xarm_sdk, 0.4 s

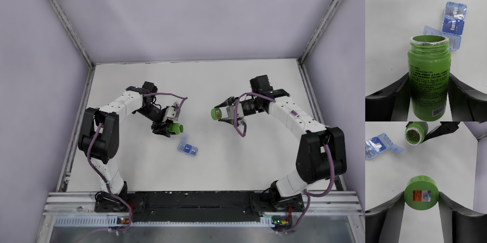R 306 -89 177, -4 93 -37, 76 27 60, 48. L 291 107 74, -21 -71 -67, -97 23 5, 49. Camera -170 15 955, 49 4 -87, 0 -100 -4
right.set_servo_cartesian([305.8, -89.2, 177.4, 122.1, -45.3, 158.4])
right.set_gripper_position(475)
left.set_servo_cartesian([291.0, 107.4, 74.4, 175.5, -47.5, -100.0])
left.set_gripper_position(480)

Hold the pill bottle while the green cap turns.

right.set_servo_cartesian([306.8, -89.0, 178.0, 121.8, -45.0, 158.6])
right.set_gripper_position(46)
left.set_servo_cartesian([268.3, 138.1, 70.2, 178.8, -40.0, -101.6])
left.set_gripper_position(43)
